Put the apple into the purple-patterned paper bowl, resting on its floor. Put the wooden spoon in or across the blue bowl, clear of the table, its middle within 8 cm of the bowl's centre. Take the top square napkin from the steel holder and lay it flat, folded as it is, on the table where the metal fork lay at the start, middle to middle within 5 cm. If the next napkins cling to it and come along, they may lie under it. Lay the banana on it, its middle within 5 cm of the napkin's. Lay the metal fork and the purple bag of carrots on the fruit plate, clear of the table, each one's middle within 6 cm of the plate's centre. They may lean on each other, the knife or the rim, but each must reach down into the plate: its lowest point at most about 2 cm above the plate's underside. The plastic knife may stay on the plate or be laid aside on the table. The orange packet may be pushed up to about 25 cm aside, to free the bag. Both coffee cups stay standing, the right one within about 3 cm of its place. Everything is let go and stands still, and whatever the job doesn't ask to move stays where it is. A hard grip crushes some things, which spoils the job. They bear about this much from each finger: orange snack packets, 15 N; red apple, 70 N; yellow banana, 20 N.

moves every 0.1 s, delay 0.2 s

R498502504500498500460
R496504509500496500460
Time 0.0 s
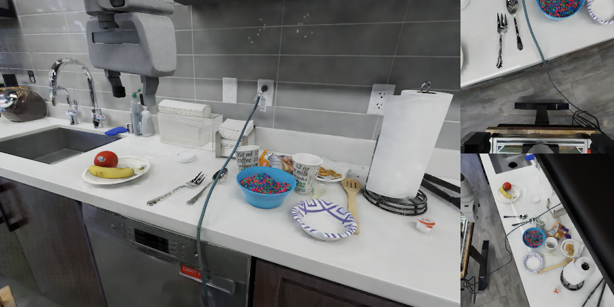C523 R458519347498600503577503436079e382461253

R489511521500491500468
R484517532500486500490
R480523540499482500509
R478528544499480501500
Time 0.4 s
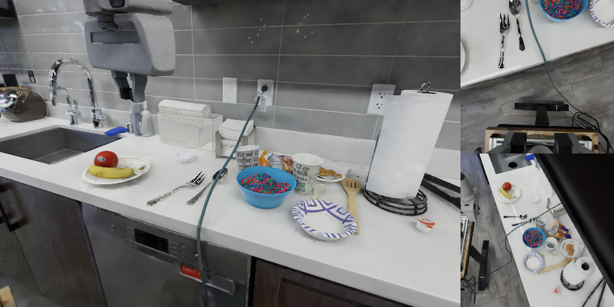C523 R456519349499600503579503439025e383461253

R480528541499481502500
R480528541499481502500
R480526541500481502500
R481523539500482502500
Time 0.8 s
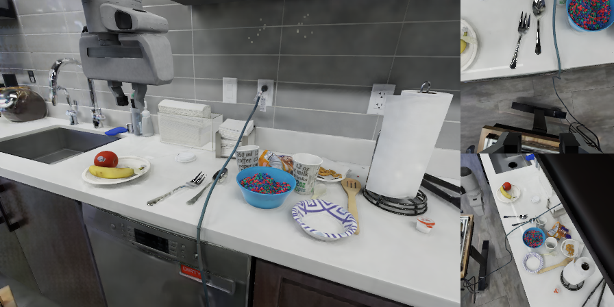C523 R450525360500600502589501454030e388458257

R480522541500482502500
R480522542499481502500
R481521541499482503500
R481522543499482503500
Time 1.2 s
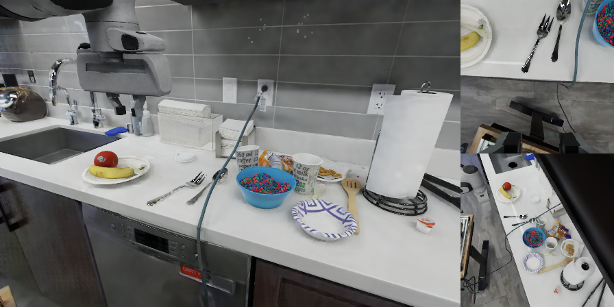C523 R445531370501600502595500470030e393456263

R481523545499481503500
R482522543499482503500
R481523544499482502500
R480523545499481502500
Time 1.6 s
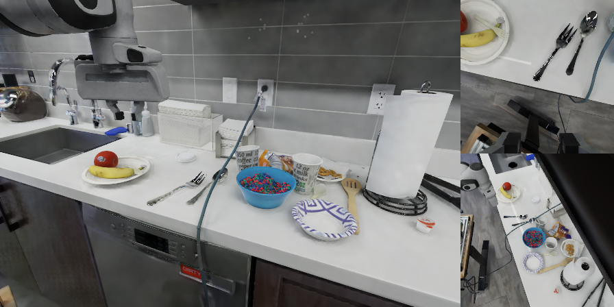C523 R439537381501600502599500487030e398454272

R481522542500482502500
R480523543499482502500
R481523544499481502500
R482522542499482502500
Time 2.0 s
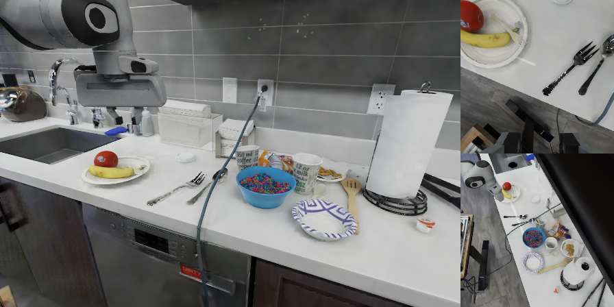C523 R433542392500600502600500504030e402453282

R482523543499482501500
R482524544499481501500
R483523542499482500500
R483524543499481499500
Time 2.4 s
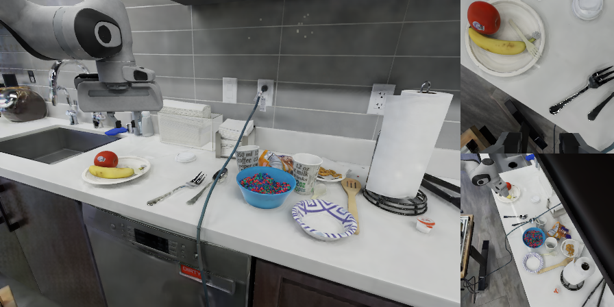C523 R427547403499600502598501520030e405453292

R483525544499480499500
R484524542499481499500
R483524544499481500500
R483525545499480500500
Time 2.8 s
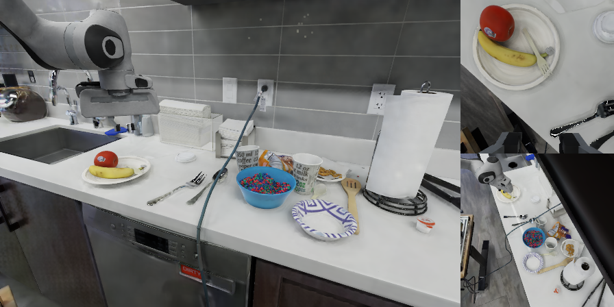C523 R421553414499600501593501536030e408456303

R484524543499481499500
R483525544499481499500
R482525544499481499500
R483523542499482500500
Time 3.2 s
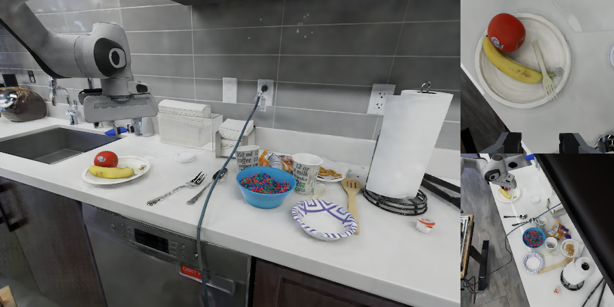C523 R416559424499600501585501552030e410460314

R488518532499486500500
R491516528499488500500
R493514524499489499500
R493512521499490499500
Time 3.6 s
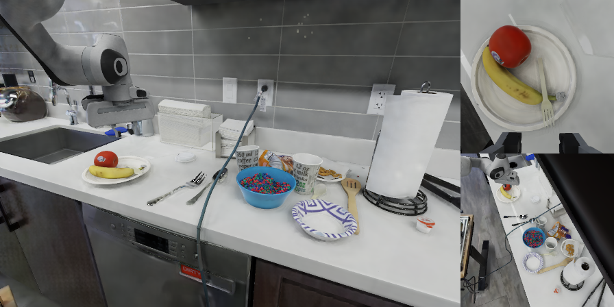C523 R411564434499600501577500564030e412465324

R493511519499491499500
R493511516499492500500
R495510513498492500500
R496509512498493499500
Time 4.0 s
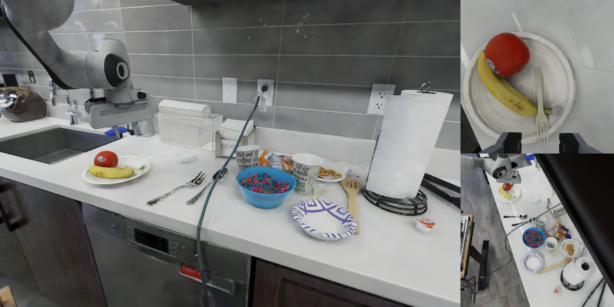C523 R408566439499600501572500569030e412468329

R496509511498493499500
R495508511498493499500
R495508510498494500500
R497507508498495500500
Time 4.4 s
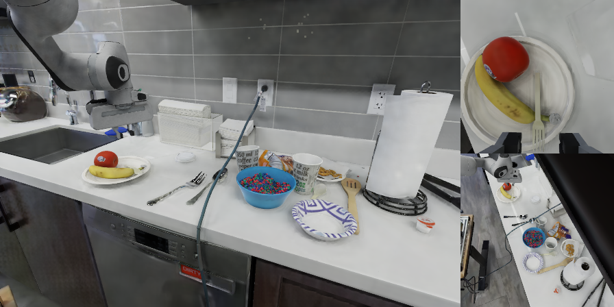C523 R407568442499600501569500572030e412470331

R499506506498496499500
R500505504498497499500
R500505503498497499500
R499504502498497499500
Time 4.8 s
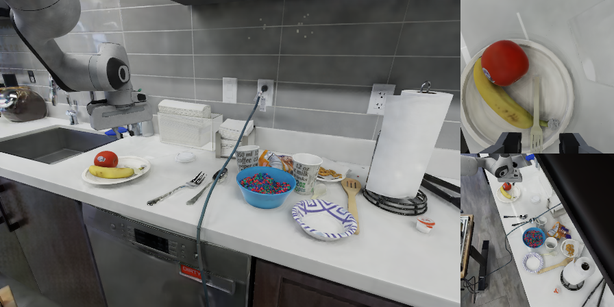C523 R406568444499600501567500574030e413471333

R499505502498497499500
R499504502
R499503502
R500502501
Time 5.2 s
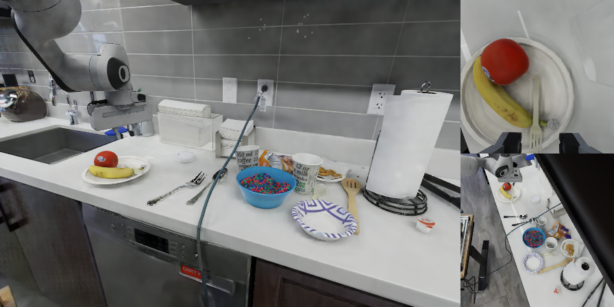C523 R406569444500600500566500575030e413472334

hold
hold
hold
hold
